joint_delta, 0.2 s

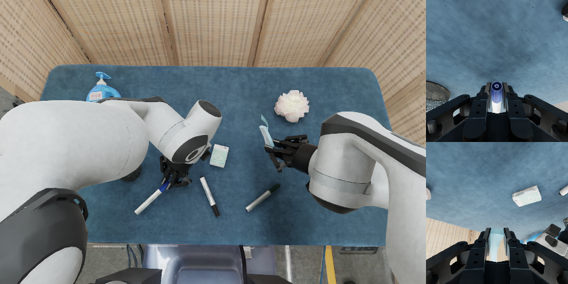R joints 8 -9 -9 -155 94 148 3, 462 -190 176, 51 55 -67, -73 68 0, 18. L joints -7 24 -17 -128 20 115 -42, 369 129 41, -42 41 -81, -68 -73 -2, 15. Camera 201 -21 832, 37 1 -93, 5 -100 1

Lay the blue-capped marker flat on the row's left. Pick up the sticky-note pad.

R500500500500500500500482 L498531505523499504503485
